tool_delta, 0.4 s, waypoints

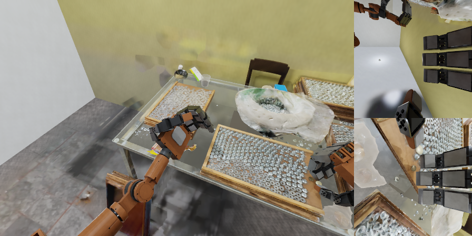R 504 571 295, -5 100 8, -42 5 -91, 20, tips -137 -55 128, -124 -86 122, -95 -107 119, -74 -133 107. L 66 393 442, 56 -70 -45, 82 39 42, 35, tips -132 62 127, -132 104 125, -107 130 124, -81 152 113. Base. Camera 649, 0 67 74, 100 0 0

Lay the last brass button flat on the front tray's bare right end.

R502500503500500500499t501501501i500500500m499499500r500500500 L500500500500500500499t500501499i500500500m499501500r500500500 B500500500
